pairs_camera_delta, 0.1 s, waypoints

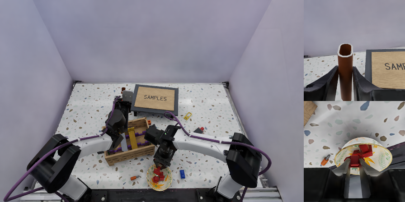R 40 310 774, -3 62 78, 87 40 -28, 16. L -146 -24 816, -4 -85 52, 97 8 21, 22. Camera 871, 2 -62 -78

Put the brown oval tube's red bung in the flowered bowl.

R: position x=+1 y=+1 z=-1 rotation rx=-0.3 ry=+0.4 rz=-0.4 grip=-16 | L: position x=+2 y=+1 z=+0 rotation rx=+0.3 ry=+0.1 rz=+0.2 grip=-22
